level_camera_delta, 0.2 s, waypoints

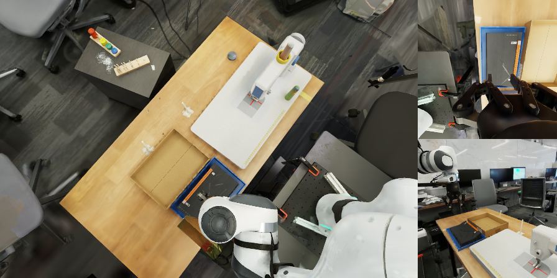R 20 804 -83, 0 100 0, -76 0 65, 50. Camera 1007, 0 98 19, 100 0 0

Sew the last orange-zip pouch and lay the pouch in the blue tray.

R501497499500500499501
